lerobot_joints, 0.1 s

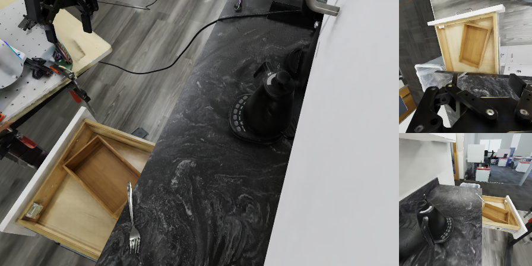R joints 3 -31 36 -151 -10 121 27, 338 160 307, 19 -39 -90, -16 89 -42, 88. Camera 844 22 714, -30 33 -90, 75 66 -1
{"j1.pos": 2.8, "j2.pos": -31.5, "j3.pos": 35.7, "j4.pos": -150.8, "j5.pos": -9.6, "j6.pos": 121.5, "j7.pos": 27.2, "grip.pos": 100}

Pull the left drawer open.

{"j1.pos": -7.4, "j2.pos": -14.3, "j3.pos": 49.4, "j4.pos": -150.9, "j5.pos": -29.1, "j6.pos": 132.0, "j7.pos": 40.1, "grip.pos": 100}
